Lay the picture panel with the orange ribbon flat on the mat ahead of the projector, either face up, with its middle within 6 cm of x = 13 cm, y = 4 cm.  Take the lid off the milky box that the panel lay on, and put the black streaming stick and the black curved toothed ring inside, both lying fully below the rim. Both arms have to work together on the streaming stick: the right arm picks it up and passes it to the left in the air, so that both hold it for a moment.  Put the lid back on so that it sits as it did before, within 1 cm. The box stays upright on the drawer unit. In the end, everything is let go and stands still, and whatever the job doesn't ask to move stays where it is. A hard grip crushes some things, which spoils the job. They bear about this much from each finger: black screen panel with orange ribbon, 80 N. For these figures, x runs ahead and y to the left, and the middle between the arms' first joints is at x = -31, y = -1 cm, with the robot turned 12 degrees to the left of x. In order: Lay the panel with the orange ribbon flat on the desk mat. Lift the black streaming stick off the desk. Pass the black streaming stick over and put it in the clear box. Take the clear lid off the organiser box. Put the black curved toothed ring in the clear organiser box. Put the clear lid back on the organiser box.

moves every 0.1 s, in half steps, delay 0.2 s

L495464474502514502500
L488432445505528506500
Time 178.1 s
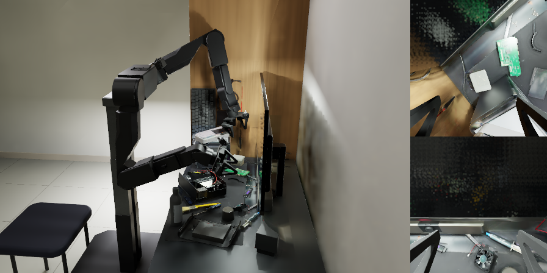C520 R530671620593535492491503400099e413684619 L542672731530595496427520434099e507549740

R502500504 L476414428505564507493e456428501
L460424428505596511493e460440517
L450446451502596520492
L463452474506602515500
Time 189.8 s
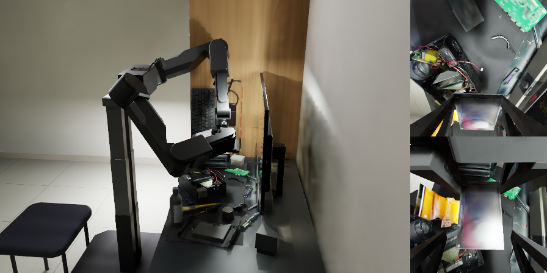C520 R518675669496574567600503503083e472639580 L518676686500598482600501504060e513561731

hold
hold
hold
hold
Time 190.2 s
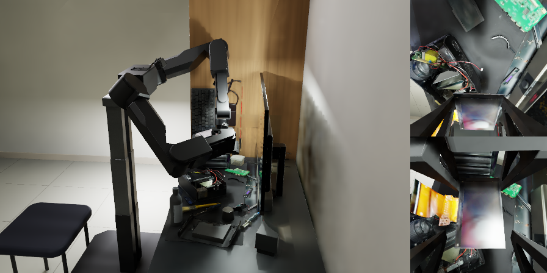C520 R518676669496574567600503503083e472640580 L518676686500598482600501504060e513561731

hold
R500498498500500500467
R500498500500500500467
R500498500500500500482
R500498500500500500491
R500498500500500500491
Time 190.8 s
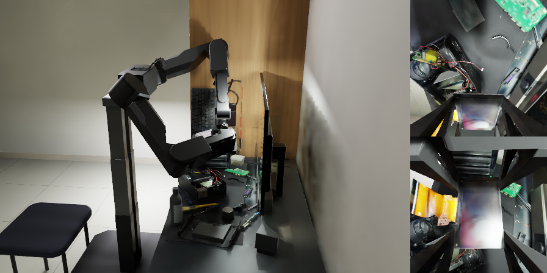C520 R518676669496574567600504502060e472640580 L518676686500598482600501504060e513561731

R500498500500500500491
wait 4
L500500500502500498516
L500500500502500498517
L496500500500500500512
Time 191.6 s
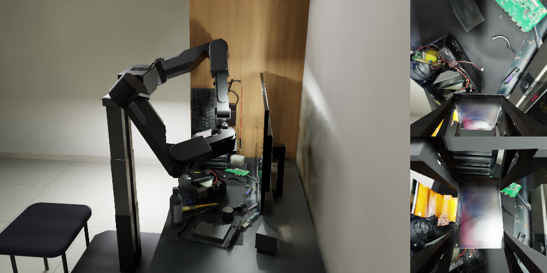C520 R518676669496574567600504502060e472640580 L518676686501598482600500504063e513561731

L494500499
L494500501
L496500500
L496502500
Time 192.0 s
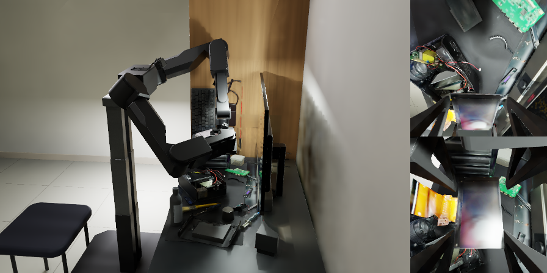C520 R518676669496574567600504502060e472641581 L519676686502598482600499505075e513560731

R522540485500498498490 L496488500
R545580473500494496490 L496472500
R575608467 L498454498499498510500e495484545
R584612474501506508490 L501442494494496519500e495486561
R569590484503502508490 L508444485487478544500
R551566490503498506490 L512450483491468565500
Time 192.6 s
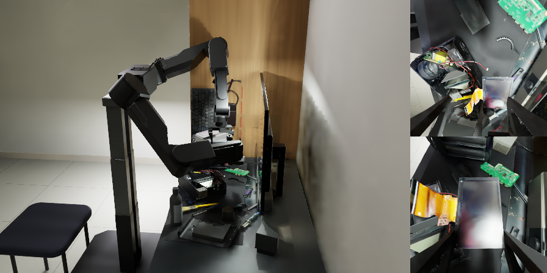C520 R529694663496576565600498509060e476643587 L514670685491598482599510502075e513560735

R534548494e537476526 L526452467491460563500
R520544502e528478517 L519464470499450564500
R498560498 L507464473507450562494
R494562501 L503458472511450559494
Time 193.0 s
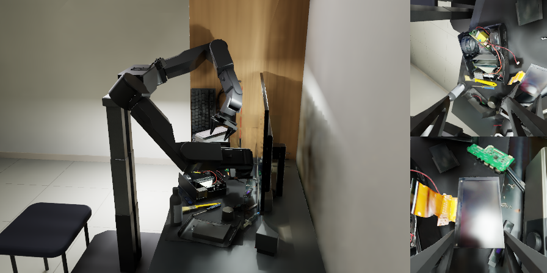C520 R536705661494573568600498510060e482643595 L511658679448581472576559527075e514563741

R495550507 L499458474515450559489
R495542509 L495462474517448560493
R494534505 L496470478517450560488
R494530505 L496474484515454559492
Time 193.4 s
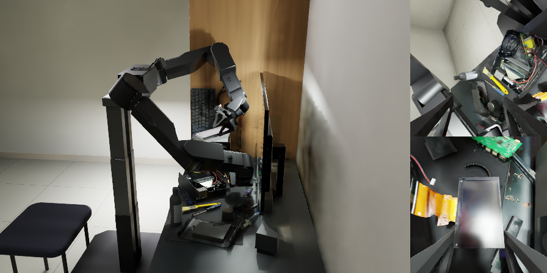C520 R536716661494574567600500509060e484643599 L509647671429552452519579558060e515566741

R496520504 L497486490510462549488e503512508
R497514506 L496494496506472540493e503510506
R497508508 L496506504509482527495
R497508508 L496506502504488518500
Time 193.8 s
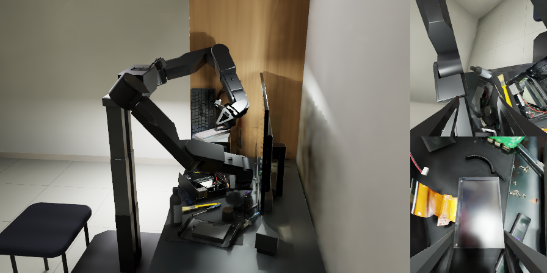C520 R536718660494574567600500509060e485643600 L509642668429532437478575563046e515568742

R497506508 L496506504501494510500
R497506508 L499508508
R497504506 L501506508
R499504506 L503506508
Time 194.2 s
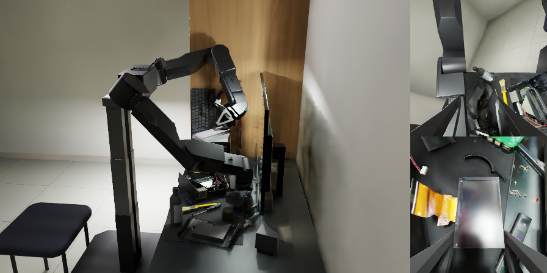C520 R536718660494574567600500509060e485643600 L509642667430529435473573563045e516568742

R499502506 L503506508
R498502504 L501506506
L500504504
hold
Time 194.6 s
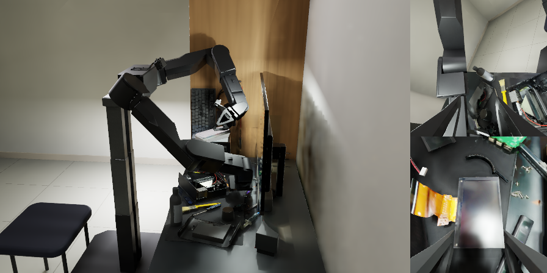C520 R535719661493574567600500510060e485643601 L509643668430529435471573563045e516569743

hold
R500500500500502500514
R500500500500502500509
R500498502502500500506
hold
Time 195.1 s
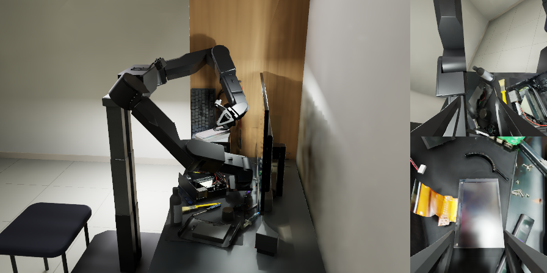C520 R535719661493575566600500510069e485643601 L509643668430529435471572563045e516569743

hold
hold
R500496500
R500492500
R502480500
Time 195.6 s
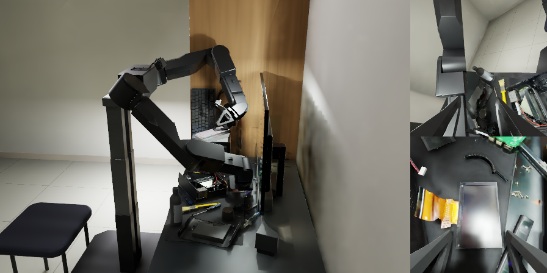C520 R536719661493575566600500510069e485643601 L509643668430529435471572563045e516569743

R502468500
R508460501506506499500
R511458495508514501500
R514464496518536514500
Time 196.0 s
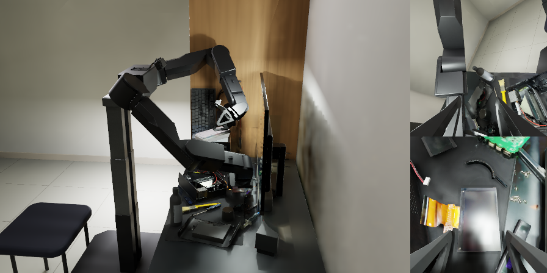C520 R536714664493574567600501509069e483645600 L509643668430529435471572563045e516569743

R517468506527556525500
R515488512526566531500
R513500523522568534500e422578507
R508504535518568530510
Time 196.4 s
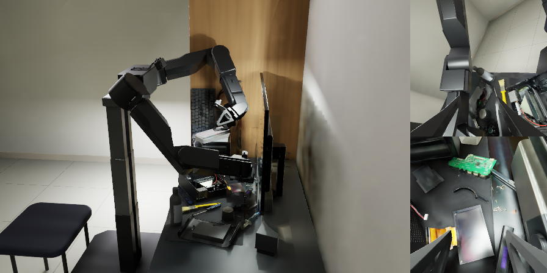C520 R541708665509564576595518473069e474654599 L509643668430529435471572563045e516569743

R507502545511568525510
R505494544504570520513
R506490536496568515508
R512484517483568506512
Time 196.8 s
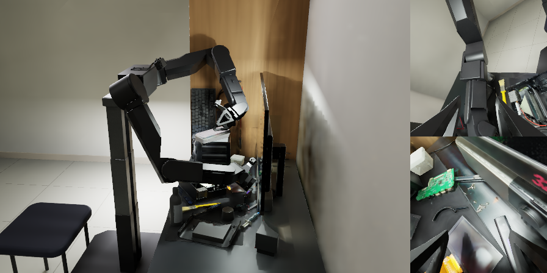C520 R544713668535567565558539428081e459668605 L509643668430529435471572563045e516569743

R515482506476570503508
R514476498473564495512
R513480490467560492508
R512486483467550492505
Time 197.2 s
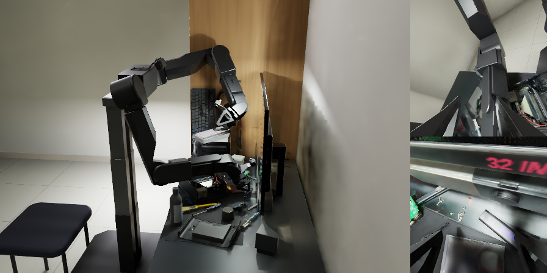C520 R547714665557579523509522403095e451677619 L509643668430529435471572563045e516569743

R507496491471540495500
R505508489473532497500
R505512487477524497500
R511504489483514496500e529488509
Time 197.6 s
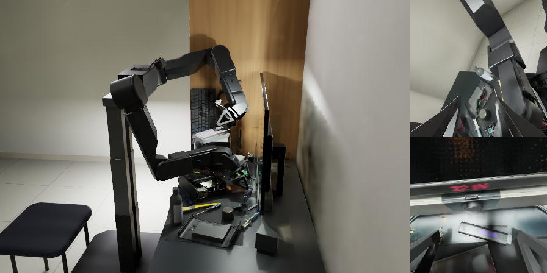C520 R548712659562576481473498404099e453678632 L509643668430529435471572563045e516569743

R511504495490508497500e530486497
R511510493492500497500
R505524487
R499526488
